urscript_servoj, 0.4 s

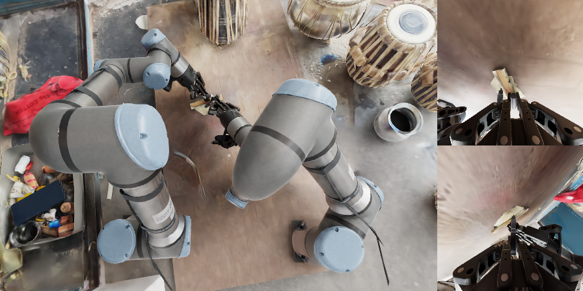R joints -32 -133 -135 60 67 -131, 499 50 64, 75 48 -44, -21 82 54, 14. L joints -85 -117 -104 -68 61 -85, 531 86 22, -24 -51 -83, 96 0 -27, 16. Camera 82 -3 968, 26 4 -97, 3 -100 -3
servoj([-0.5577, -2.3210, -2.3649, 1.0425, 1.1716, -2.2926]) # right
rq_move(214) # right
servoj([-1.4840, -2.0490, -1.8076, -1.1801, 1.0641, -1.4803]) # left
rq_move(209) # left

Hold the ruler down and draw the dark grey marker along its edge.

servoj([-0.6068, -2.3287, -2.3800, 1.0616, 1.2097, -2.3188]) # right
rq_move(255) # right
rq_move(255) # left
